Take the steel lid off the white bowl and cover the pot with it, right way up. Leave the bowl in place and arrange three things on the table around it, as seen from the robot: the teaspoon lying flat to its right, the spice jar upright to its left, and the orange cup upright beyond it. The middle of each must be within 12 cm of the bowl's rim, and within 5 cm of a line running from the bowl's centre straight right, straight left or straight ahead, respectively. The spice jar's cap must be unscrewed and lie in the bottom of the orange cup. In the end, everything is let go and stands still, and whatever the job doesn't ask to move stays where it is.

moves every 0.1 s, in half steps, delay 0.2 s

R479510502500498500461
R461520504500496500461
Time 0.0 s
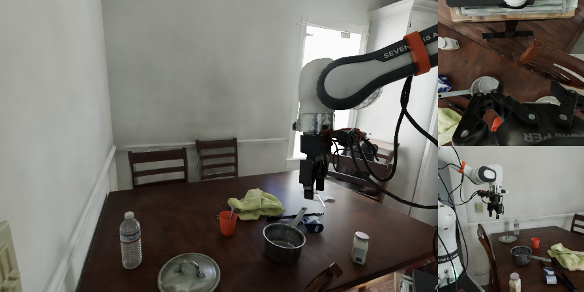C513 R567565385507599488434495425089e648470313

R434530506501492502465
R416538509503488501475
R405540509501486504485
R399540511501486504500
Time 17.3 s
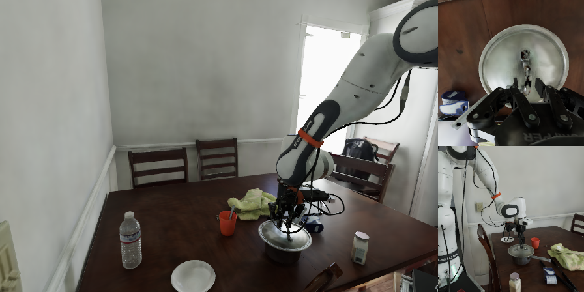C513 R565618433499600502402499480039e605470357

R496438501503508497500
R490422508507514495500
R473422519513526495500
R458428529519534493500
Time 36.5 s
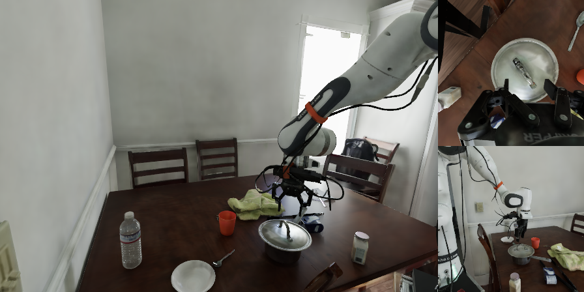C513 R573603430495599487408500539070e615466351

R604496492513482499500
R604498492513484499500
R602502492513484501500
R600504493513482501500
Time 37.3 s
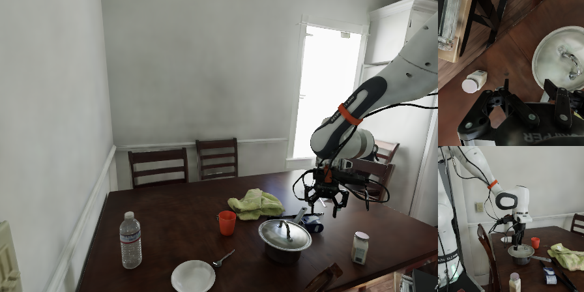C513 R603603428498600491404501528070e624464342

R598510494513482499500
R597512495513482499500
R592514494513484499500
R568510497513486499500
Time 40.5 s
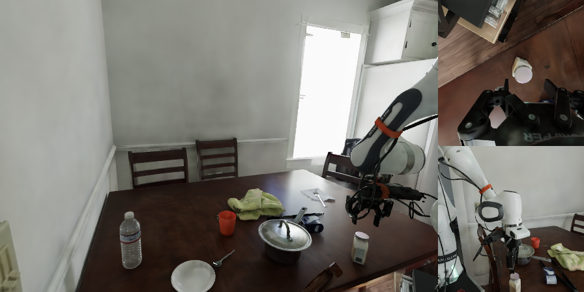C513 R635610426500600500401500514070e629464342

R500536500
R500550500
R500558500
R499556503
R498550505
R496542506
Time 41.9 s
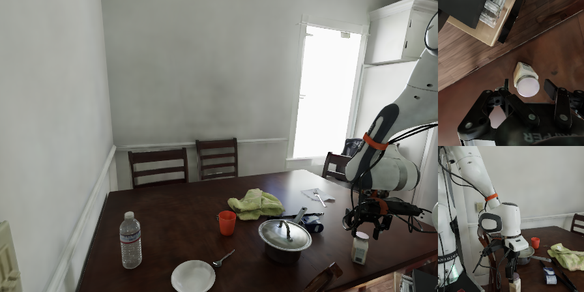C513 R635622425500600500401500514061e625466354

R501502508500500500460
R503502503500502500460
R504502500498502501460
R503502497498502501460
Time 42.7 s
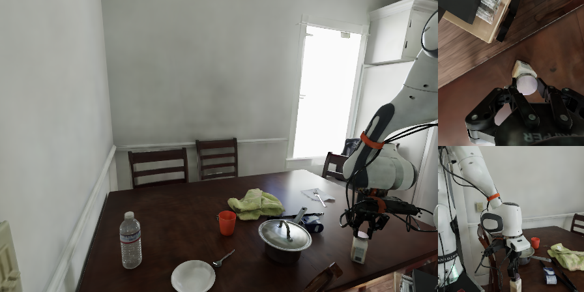C513 R635622427500600501401500514044e624467355

R500502496
R500496496
R500490496
R500480496
R500468496
R499448496
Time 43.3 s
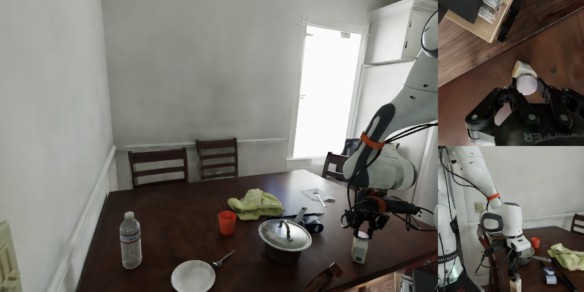C513 R636622426501600499401501512044e625467354

R496428500503504503490
R493414503506506504490
R493406503507506506490
R494424500507506506490
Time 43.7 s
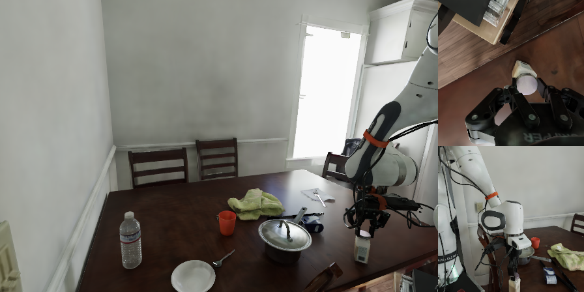C513 R636618426502600497401503512044e626466351

R494442500506504504490
R495462498505504502490
R494474496505504502490
R496478495505504502490
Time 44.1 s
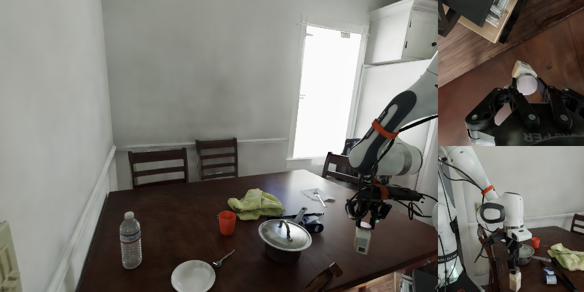C513 R636611427501600498401501513044e629465343

R496480495
R494480496
R493484494
R494490496
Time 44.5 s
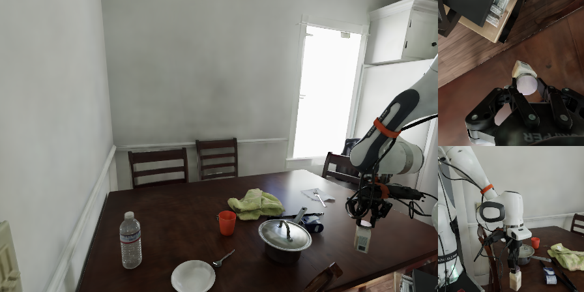C513 R636609426500600500401500514044e629464341

R495496498
hold
hold
R501504502
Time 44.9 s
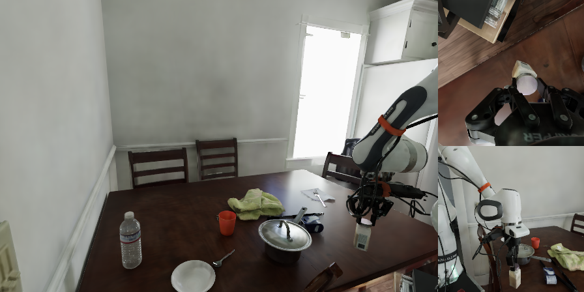C513 R635608426499600501401499514044e630464338

R503504503
R503504503
R503504503
R503504503
R503504503
R501504504
R501502504
R502500506
R500498506
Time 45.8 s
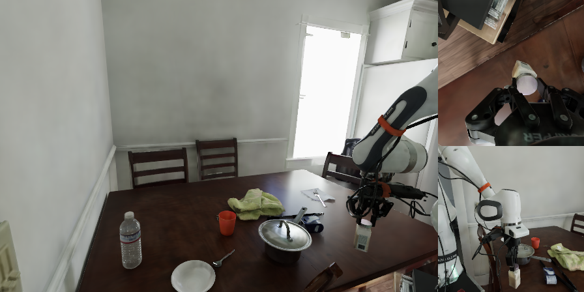C513 R635608425499600500401499514044e630464338

R500498506
R500498504
hold
hold
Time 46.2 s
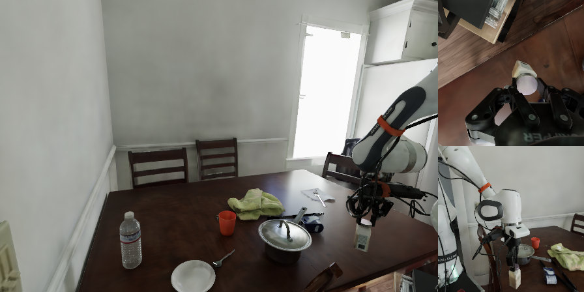C513 R635608426500600500401500514044e630464339

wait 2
R487484494
R476468492
R452456482
R434446474
R419446467501498502490
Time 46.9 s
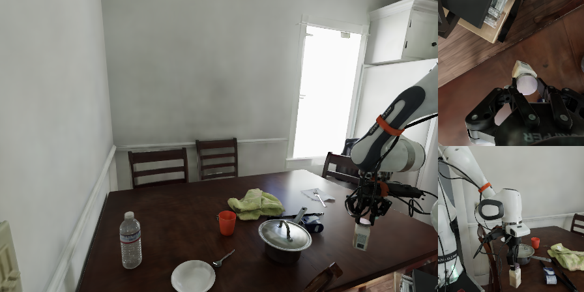C513 R632606426501600500401501514044e630464336

R411452459
R406462453
R405468449
R405472449501498502490
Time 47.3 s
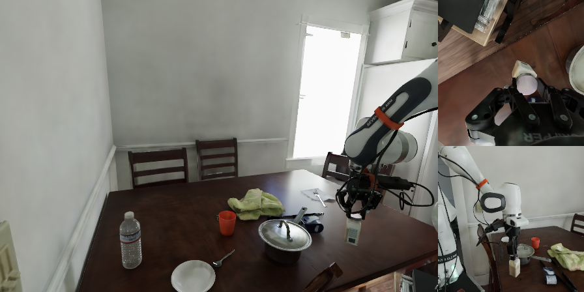C513 R620600423501600500401501512044e630464329

R405474449
R405476449
R405478449
R405480449500500506490
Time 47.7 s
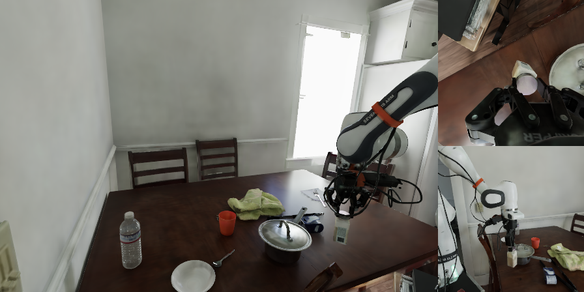C513 R608597419503600500401502511044e631465324

R406482451500500506490
R406484451
R408484450498500505490
R408484450
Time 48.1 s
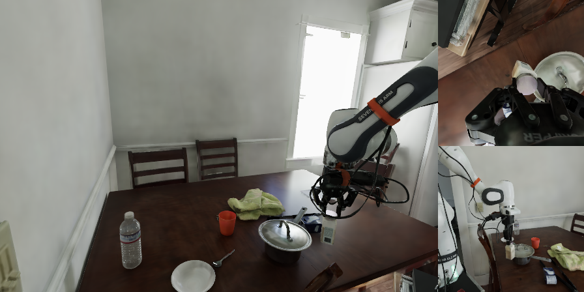C513 R594595415502600501400502510044e631465321

R408484452497500503490
R406482457
R407482459497500503490
R406482462
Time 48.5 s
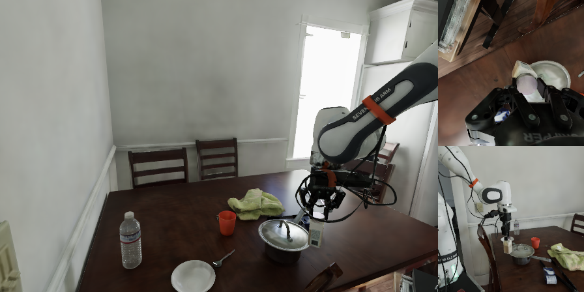C513 R579593408501600501400501508044e631465320

R406486462497500503490
R404490462
R404492462494500502490
R404494462494500502490
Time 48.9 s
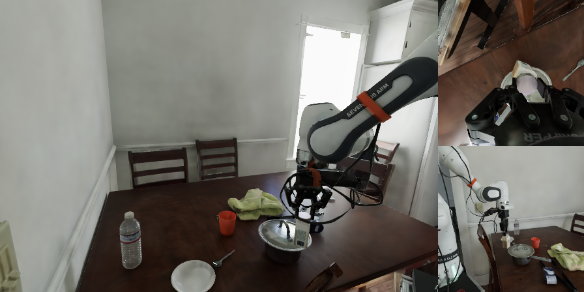C513 R565591403501600503400501507044e629465321

R405494464494500502490
R403496465494500500490
R403496465494500500490
R403496465492500501490
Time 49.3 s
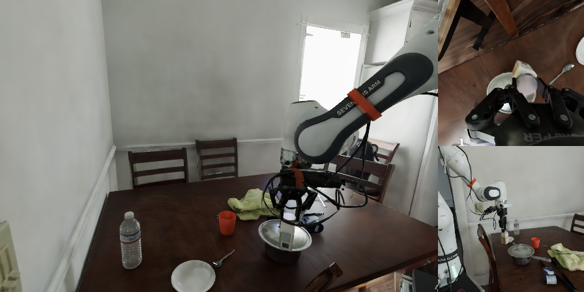C513 R552590398500600503400500505044e625464324

R403498465492500501490
R403498465492500501490
R403500465494500500490
R403500465494502500490
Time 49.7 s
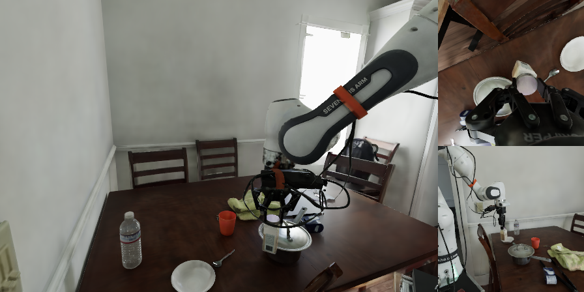C513 R538589394500600503400500503044e620464329

R405500464
R405502466496500500490
R407502470
R407504472
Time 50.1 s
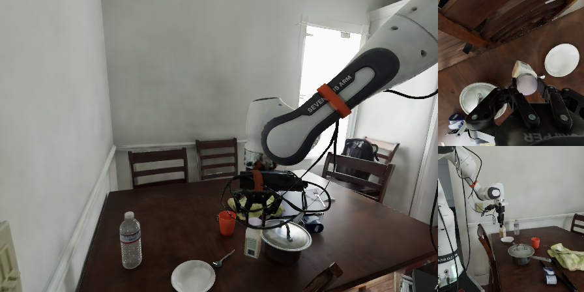C513 R526589389499600502400499503044e614464333

R408504474497500497490
R408506474
R406508474497498497490
R406512472
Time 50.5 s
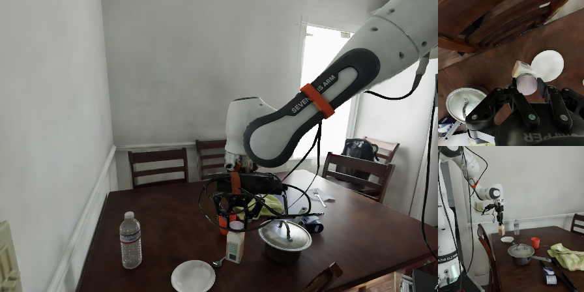C513 R512589384499600501400499501044e607466338

R406514472
R406518474
R406518474497498497490
R406522474
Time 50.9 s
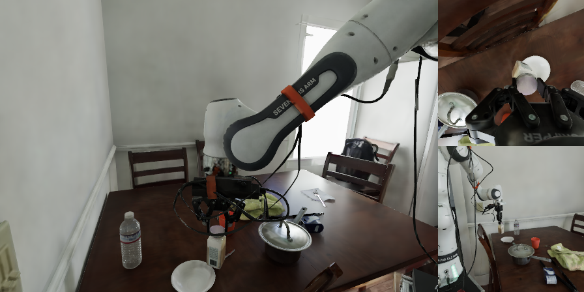C513 R499591380498600501400498500044e599469344

R406526474
R409532475
R411538475499498496490
R413546476
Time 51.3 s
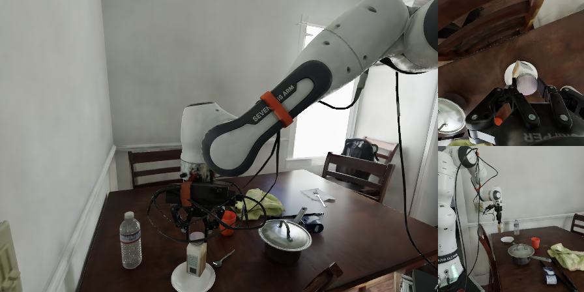C513 R485594375498600500400498499044e590473350

R417554479
R424564482
R433572487500500496490
R448576494
